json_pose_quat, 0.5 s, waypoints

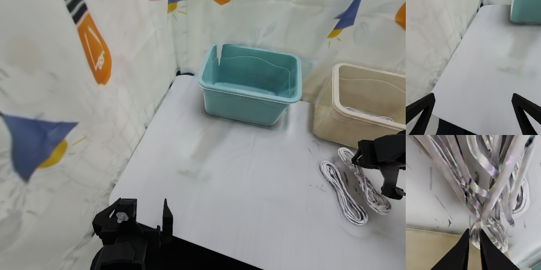R 416 -432 61, 19 -6 -98, 15 99 -3, 13. L 289 162 120, 85 7 -53, 1 -99 -12, 99. Base. Camera 218 24 557, 50 0 -86, 0 -100 0
{"right": {"position": [0.416, -0.432, 0.061], "rotation": [0.097, 0.075, 0.992, -0.022], "gripper": 0.013}, "left": {"position": [0.289, 0.162, 0.120], "rotation": [0.055, -0.874, 0.027, -0.482], "gripper": 0.099}, "base": [0.000, 0.000, 0.000]}

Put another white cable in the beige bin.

{"right": {"position": [0.414, -0.424, 0.100], "rotation": [0.075, 0.126, 0.989, -0.017], "gripper": 0.000}, "left": {"rotation": [0.055, -0.874, 0.027, -0.483]}}
